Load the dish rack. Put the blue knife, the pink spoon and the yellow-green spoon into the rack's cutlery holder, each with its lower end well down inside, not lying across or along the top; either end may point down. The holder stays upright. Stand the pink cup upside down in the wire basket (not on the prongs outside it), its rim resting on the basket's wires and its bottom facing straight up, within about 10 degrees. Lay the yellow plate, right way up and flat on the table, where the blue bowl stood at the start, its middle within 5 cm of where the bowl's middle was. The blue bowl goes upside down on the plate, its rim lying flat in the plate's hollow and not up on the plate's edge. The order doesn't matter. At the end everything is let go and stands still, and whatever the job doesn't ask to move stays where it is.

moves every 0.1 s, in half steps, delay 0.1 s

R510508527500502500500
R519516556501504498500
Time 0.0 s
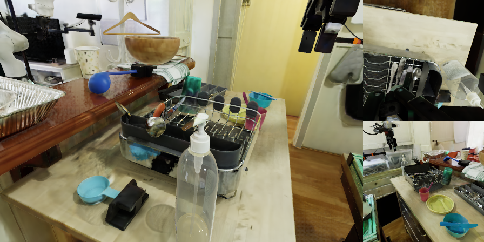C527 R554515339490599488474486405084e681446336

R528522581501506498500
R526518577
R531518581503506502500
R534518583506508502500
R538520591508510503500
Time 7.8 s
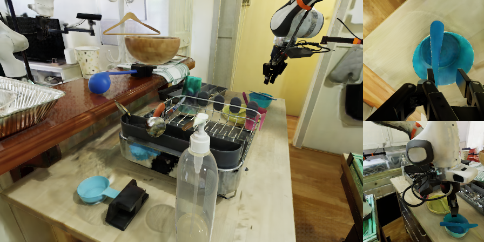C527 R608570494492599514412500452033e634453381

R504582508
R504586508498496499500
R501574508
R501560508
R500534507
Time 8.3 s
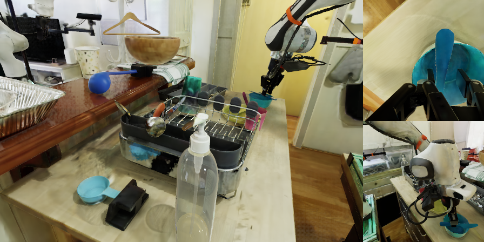C527 R608584494492599513413500451033e630458387

R497514508
R497502505
R497496505
R498496503
hold
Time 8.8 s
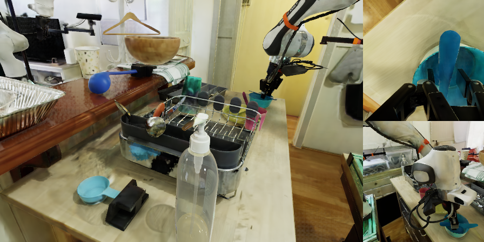C527 R608588495492599513413500451033e629460389

R500500500500500500467
R500500500500500500467
R501500498500500500469
R501500498500500500479
R501500498500500500484
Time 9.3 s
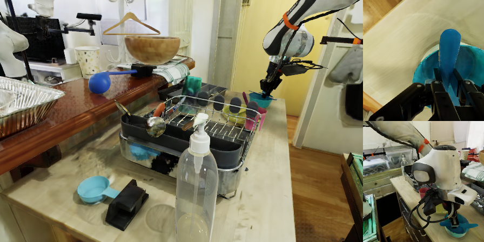C527 R608587495492599513413500450016e629459389

R501500498500500500484
R501500498500500500484
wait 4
R501482498
R500462497
R500422497
R501384496
R504398491
R503426485
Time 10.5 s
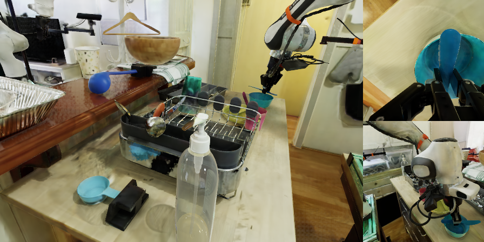C527 R608580497491599515414500450016e631458387

R504462481
R506486482496502495490
R506496482495502494490
R503496485496502495490
R503496490
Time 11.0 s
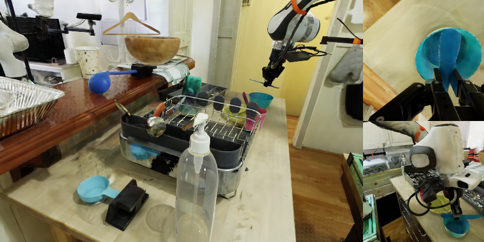C527 R608573496492599514414500450016e633455384

R502494494
R503494495
R502496497
R501498496
hold
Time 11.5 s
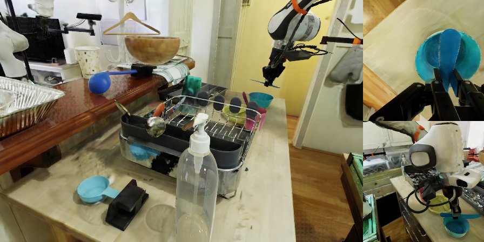C527 R608572496493599513413500450016e633454383

hold
hold
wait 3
R480472469495504504490
R460444435488510506490
R449432412483512510490
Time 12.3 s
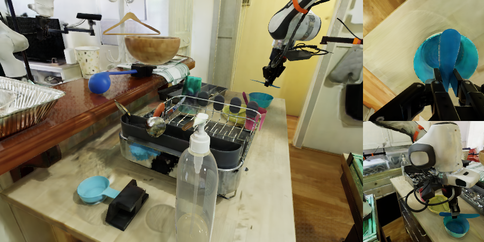C527 R607572494493599512413499451016e634453382

R448428407480514511490
R457436408480514511490
R474456433485512507490
R475464435484512506490
R470468432482514504490
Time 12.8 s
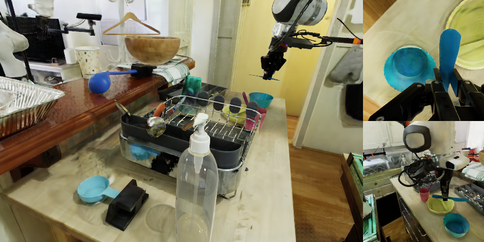C527 R598560479487599502410489458016e640448373

R463466425481516506490
R465470438484512506490
R465468436483512507490
R461466431483514507490
R454462423479516509490
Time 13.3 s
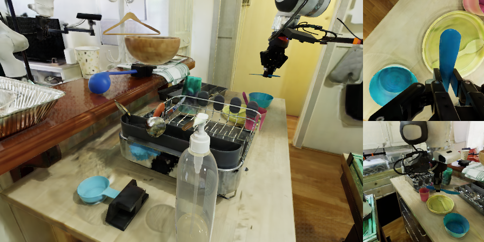C527 R593555467485599492407483467016e643446368

R459468437481514509490
R456466434481514509490
R453466432480516508490
R447464423479516509490
R454470438481514509490
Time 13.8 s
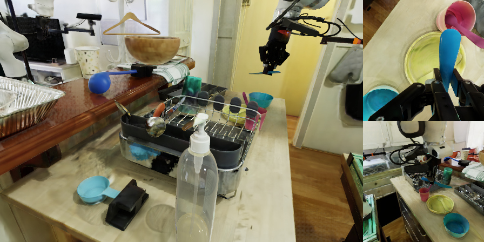C527 R586549454482597482405478476016e647444363

R453470435481514509490
R454468430479516509490
R448464421476516510490
R455470436480514508490
R453468435480514508490
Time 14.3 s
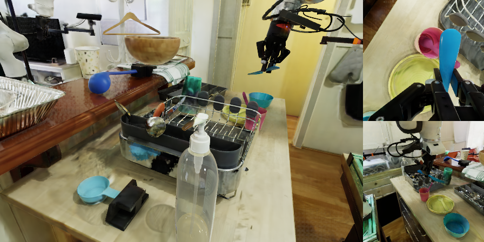C527 R579544441478593472405473486016e649443360

R451468431478516507490
R447464423475516507490
R454470438481514506490
R452468436479514505490
R451468431478514507490
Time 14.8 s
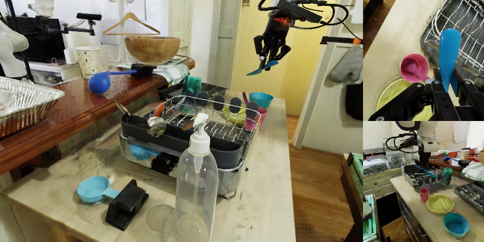C527 R572538429474589463404471496016e652442357

R445464422474516506490
R454470438479514505490
R455470436479514505490
R451468431478514504490
R445466422475516504490
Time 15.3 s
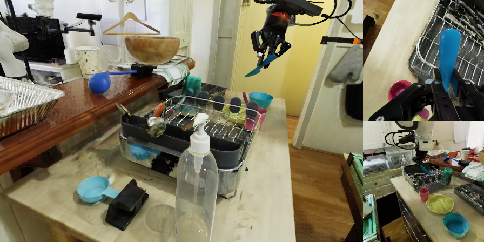C527 R565534417471584454405470506016e653442355

R454470438478514504490
R453470435478514504490
R453468432475514504490
R447466423473514503490
R454472438478512504490
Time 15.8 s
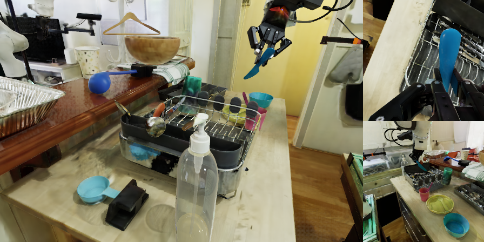C527 R558529404468578446405472516016e655442353

R452472436476512503490
R450470432474514501490
R444466423472516502490
R454472438477512501490
R453472435477512501490
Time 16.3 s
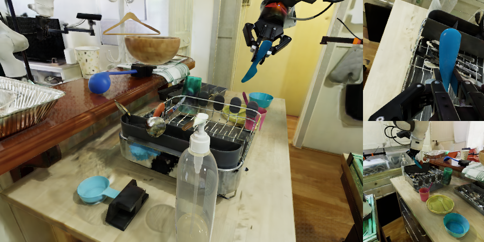C527 R551525390465570438406475525016e656442351

R451470434476512500490
R446468425473514500490
R454472438477512501490
R452474436476512500490
R449472434474514501490
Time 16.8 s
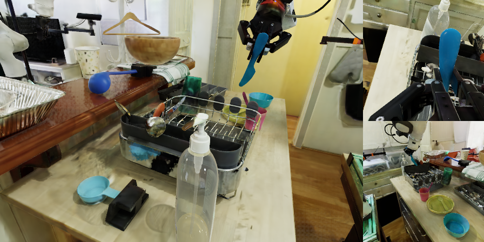C527 R544521377463562431407480532016e656442350

R444472426471514499490
R453476442477512501490
R451480441477512498490
R445480439476514500490
R439480430472514498490
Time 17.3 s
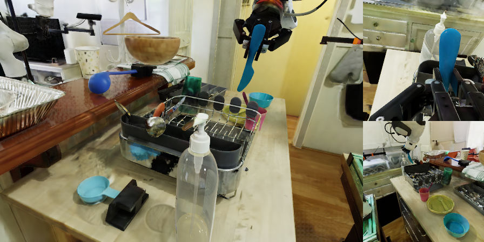C527 R537518364461553424408487538016e655442349

R446484445478514499490
R443490445480514498490
R438494442478514497490
R433496433475514497490
R440500450480512498490
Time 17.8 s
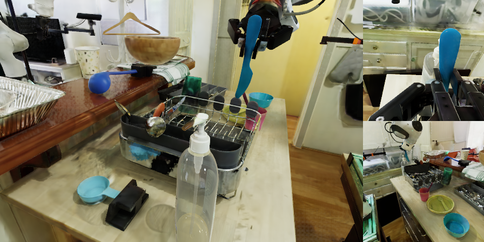C527 R531515350459543419410494542016e655442348

R439514452484512498490
R436524452485512497490
R440526457487510498490
R438538453491510499490
R436550452494508498490
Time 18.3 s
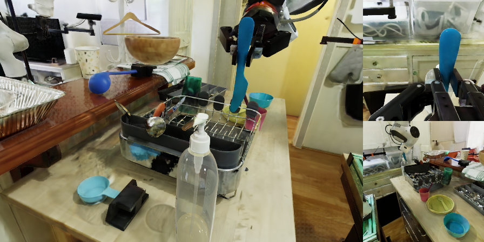C527 R524517338459536417410499544016e651442348

R446542466496508499490
R456544483497508500490
R463544503498508503490
R469546512498508503490
R471550514498508506490
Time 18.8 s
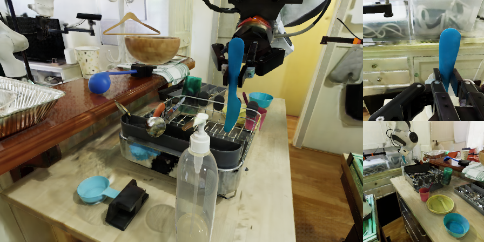C527 R520524331459536416410502544016e646442349

R472560515499508504490
R474568513499508504490
R478582514498508503490
R481590513498508503490
R481576513498508503490
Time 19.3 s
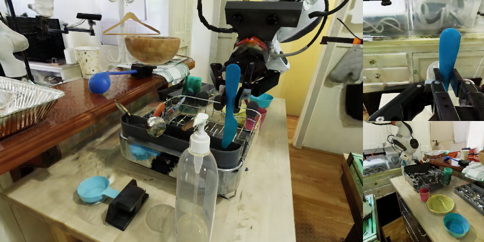C527 R521534331459536416411501545016e641443351

R480570515498508503490
R480560515499508504490
R480556515499508504490
R482554514499506502490
R484542513499506502490
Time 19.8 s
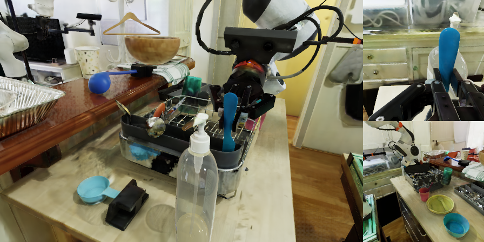C527 R521544331458535416411501545016e635444352

R484538513499506502490
R482532512499508502490
R482532512499508502490
R482534512498508503490
R482534512498508503490
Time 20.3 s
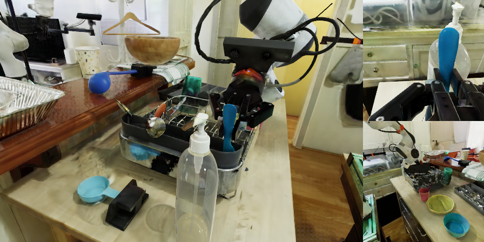C527 R522548331458535416411501545016e633445353

R485532511499506502490
R485532511499506502490
R484524513499506502520
R482520512499506502520
R482516512499506502520
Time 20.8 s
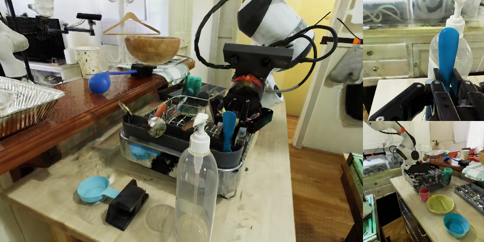C527 R522551331458535416411501545020e631446354

R482514512499506504513
R482512512499506504500
R482512512499508504500
R482512512499506502500
R486510510
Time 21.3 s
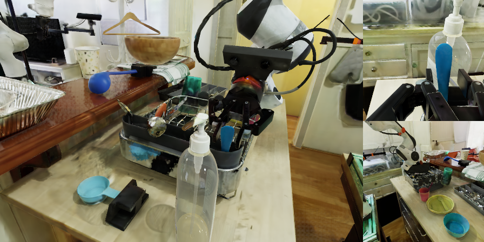C527 R521552332457535417411500546036e630446354

R490506507
R491500506
R490496503
R493496503
R496498499
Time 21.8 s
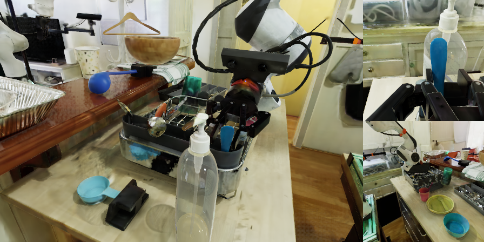C527 R520553333455534417412500547036e629446355

hold
hold
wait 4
R512488518
R521476537
R532464552
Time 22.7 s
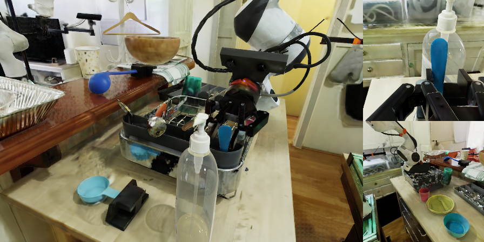C527 R520553334455534418412500548036e629446355

R542452562
R551420573502498497500
R558394581505498493500
R559396583509498491500
R558410581510500490500
